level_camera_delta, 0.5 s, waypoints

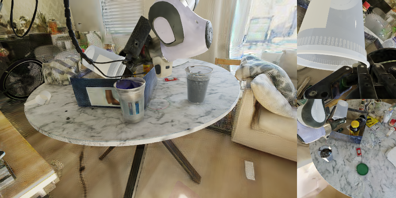R -106 146 629, -76 29 58, 37 -55 75, 7. Camera 286, -3 46 89, 100 6 0

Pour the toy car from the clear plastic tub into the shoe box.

R500502498499498500493
